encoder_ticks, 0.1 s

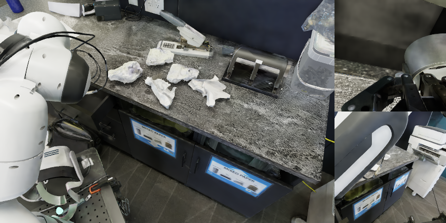R joints 33 42 44 -107 -61 143 63, 202 660 13, 18 24 -95, -77 63 1, 11. Camera 281 -221 758, 27 53 -81, 89 -46 0
2421,2525,2551,826,1351,3670,2770,11

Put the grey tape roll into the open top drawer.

2443,2542,2498,806,1307,3702,2839,1
